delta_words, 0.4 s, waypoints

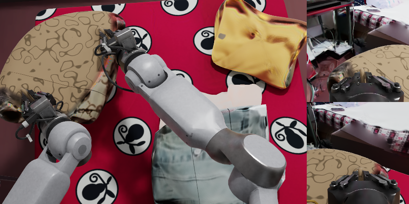R -146 1223 666, -44 57 70, 84 -1 54, 10. L -350 1218 476, -54 55 64, 76 0 65, 11. Camera 1356, 0 94 35, 100 0 0

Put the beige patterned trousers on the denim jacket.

R right 95 up 43 near 84 cw 14 close 10 L right 59 up 39 near 33 cw 14 close 11
